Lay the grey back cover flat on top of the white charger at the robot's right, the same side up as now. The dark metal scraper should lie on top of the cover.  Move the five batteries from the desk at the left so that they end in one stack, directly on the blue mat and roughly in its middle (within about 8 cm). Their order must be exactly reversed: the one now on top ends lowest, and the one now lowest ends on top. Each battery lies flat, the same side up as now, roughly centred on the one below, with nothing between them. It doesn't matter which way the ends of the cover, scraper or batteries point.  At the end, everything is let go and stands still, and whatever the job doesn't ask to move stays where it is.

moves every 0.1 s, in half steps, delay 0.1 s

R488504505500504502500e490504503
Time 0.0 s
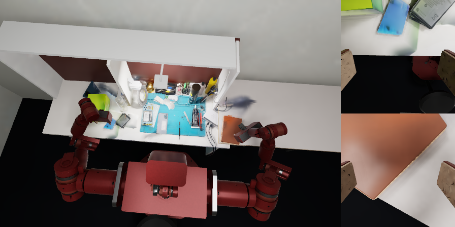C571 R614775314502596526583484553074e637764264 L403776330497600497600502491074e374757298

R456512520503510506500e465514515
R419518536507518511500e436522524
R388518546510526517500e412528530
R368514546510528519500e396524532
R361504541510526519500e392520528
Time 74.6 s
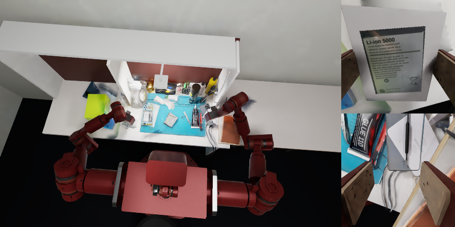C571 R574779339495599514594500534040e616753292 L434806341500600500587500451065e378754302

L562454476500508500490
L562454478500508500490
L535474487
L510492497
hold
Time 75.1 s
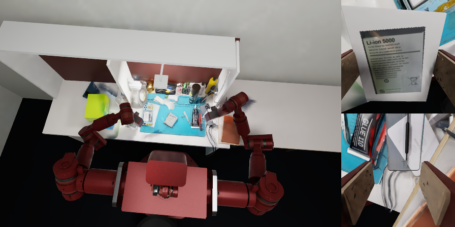C571 R574779339495599514594500534040e616753292 L448796336500600499584499446065e390752308

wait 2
L516504503e508498503
L565514504498502496490e536488519
L621524505497506492490e570472536
L655530506499506492490e598456543
L668532511501504494490e616442544
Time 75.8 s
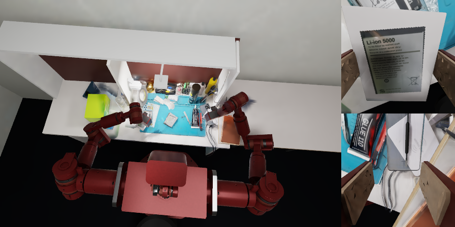C571 R574779339495599514594500534040e616753292 L465801336503600498583496445065e400748313

L663528521508502497490e626432535
L646520533514498497490e623430523
L622512539518496496490e605434510
L590502540518494496490e582446500
L553496527512496497490e548468498
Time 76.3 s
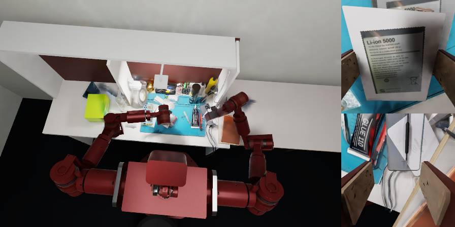C571 R574779339495599514594500534040e616753292 L504807344507599508584499446065e429732320

L519496510e518488498
L504498504
L500500502
hold
hold
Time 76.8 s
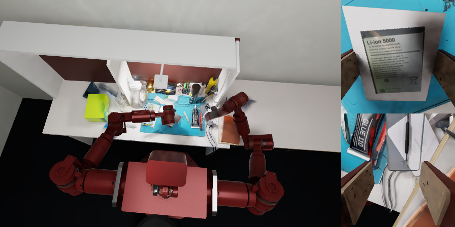C571 R574779339495599514594500534040e616753292 L508807346507599512585500447065e435728319

hold
L500506498492500505490
L500514498487500509490
L502512498485500509490
L502508498485500509490
L502506498492500505490
L502504498
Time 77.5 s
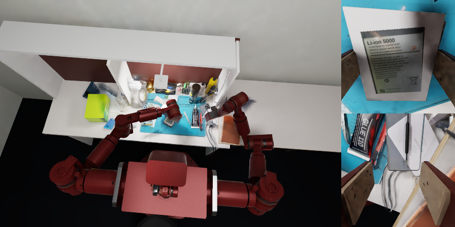C571 R574779339495599514594500534040e616753292 L508809346500600500585500447065e444726316

L500502498500500500514
L500502500500500500510e500490504
Le500490504
hold
hold
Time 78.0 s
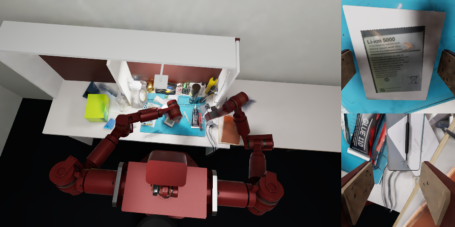C571 R574779339495599514594500534040e616753292 L508810346500600500584500446074e445725316

hold
L500492500
L500486500
L483478490506500495500
L464470479511500493500
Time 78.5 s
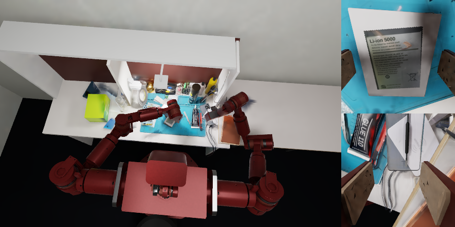C571 R574779339495599514594500534040e616753292 L508808345501600501584500446074e442725317

L441460475515500491500
L433452468517500488500
L429450466510502495500e406482527
L428450462e427476519
L428450464
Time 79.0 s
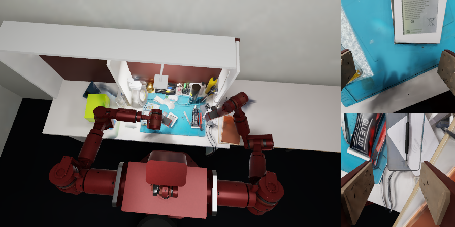C571 R574779339495599514594500534040e616753292 L491794335508599512584500446074e414723327

L428452462
L430450460
L430450460
L460474480
L490496497
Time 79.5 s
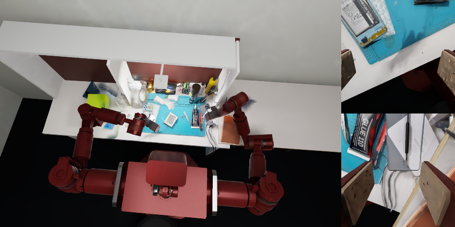C571 R574779339495599514594500534040e616753292 L475782327508599512585500447074e400720328

hold
hold
hold
hold
hold
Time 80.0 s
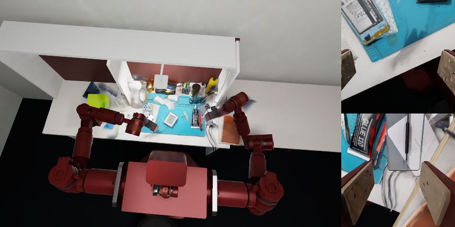C571 R574779339495599514594500534040e616753292 L474782327507599512585500447074e398719328

hold
hold
hold
hold
hold
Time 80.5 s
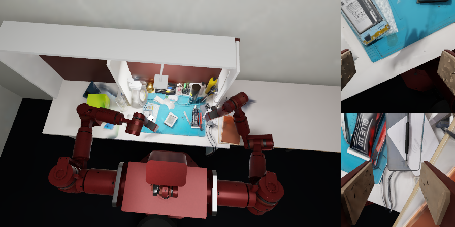C571 R574779339495599514594500534040e616753292 L474782327507599512585500447074e398719328

hold
hold
hold
hold
hold
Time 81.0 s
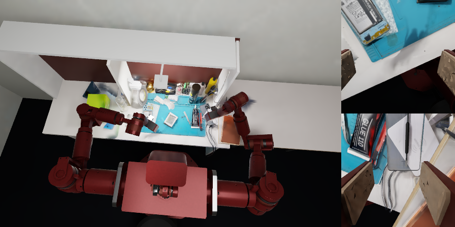C571 R574779339495599514594500534040e616753292 L474782327507599512585500447074e398719328

done
